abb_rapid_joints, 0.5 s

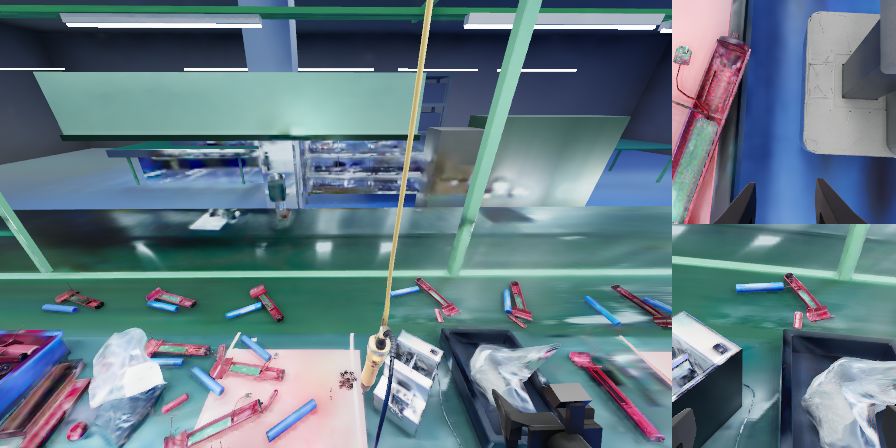R joints 35 -8 -11 145 -6 -37 3, 399 -292 292, 95 -4 -30, 0 -99 11, 89. L joints -45 63 10 -133 3 21 58, 252 248 138, 1 -54 -84, -100 -4 1, 28. Torso joints -227. Base. Head 0 27. Camera 147 59 782, 89 1 -45, 1 -100 0
T_ROB_R: MoveAbsJ [35.5,-7.9,-11.3,144.8,-5.9,-37.4,2.5], vmax, fine, tool0;
T_ROB_R: g_MoveTo 89.4;
T_ROB_L: MoveAbsJ [-45.2,63.5,9.7,-132.5,2.6,21.4,57.5], vmax, fine, tool0;
T_ROB_L: g_MoveTo 28.2;
Set_torso [-226.8];
Set_base [0.0,0.0,0.0];
Set_head [0.0,26.7];

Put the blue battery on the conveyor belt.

T_ROB_L: g_MoveTo 28.1;
Set_base [24.9,-3.5,0.0];
